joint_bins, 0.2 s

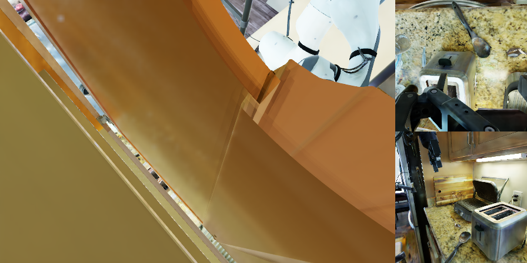R joints 0 -36 23 -132 -3 102 23, 369 129 656, 13 -25 -96, 10 97 -24, 88. Camera 705 218 1484, -25 -25 -93, -72 70 0

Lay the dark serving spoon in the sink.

127 125 124 122 131 135 130 138
